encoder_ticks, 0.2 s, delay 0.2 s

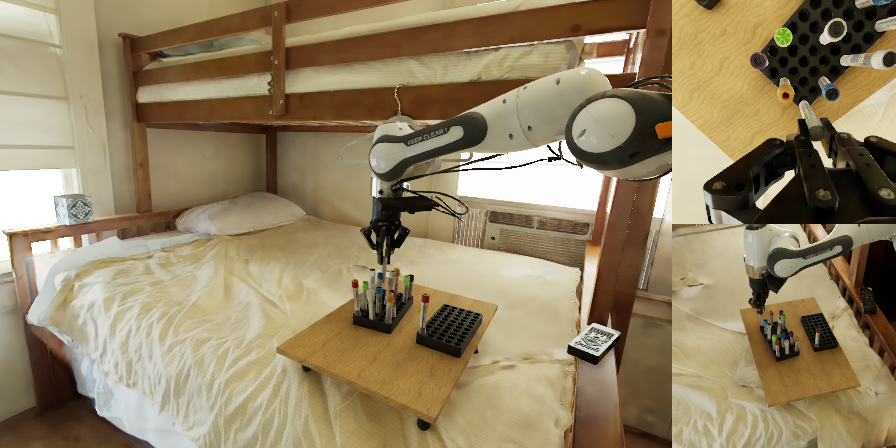R joints -17 47 11 -61 -10 108 22, 754 -139 320, 0 -1 -100, 47 88 -1, 16. Camera 194 599 617, 69 -69 -22, -70 -71 3
1855,2582,2175,1351,1939,3281,2300,16

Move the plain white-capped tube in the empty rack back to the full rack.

1854,2581,2175,1341,1939,3289,2300,0
